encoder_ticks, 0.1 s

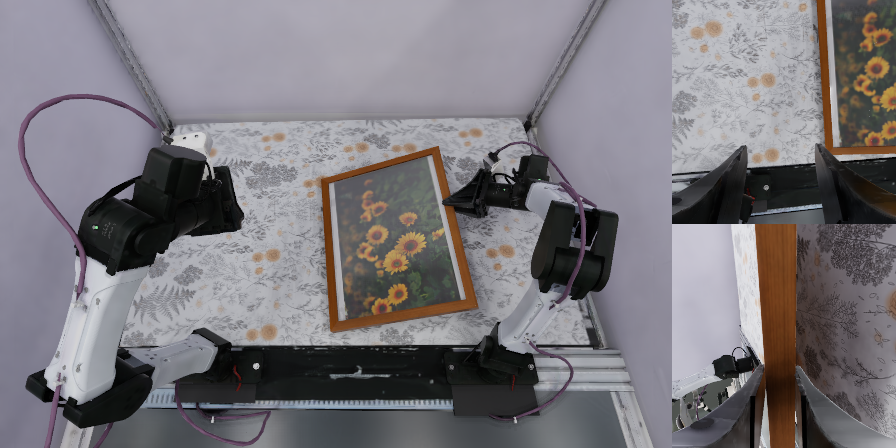R joints -16 105 64 -24 -65 15, 371 -240 120, 39 84 -38, 1 -41 -91, 21. L joints -28 65 102 -83 -14 -27, 199 230 361, 70 -10 -71, 1 -99 16, 52. Camera -158 19 959, 49 2 -87, 1 -100 -2
1870,3247,2774,1779,1306,2224,21,1731,2785,3208,1102,1892,1744,52

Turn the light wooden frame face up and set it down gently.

1872,3254,2769,1780,1332,2204,14,1731,2785,3208,1102,1892,1744,52
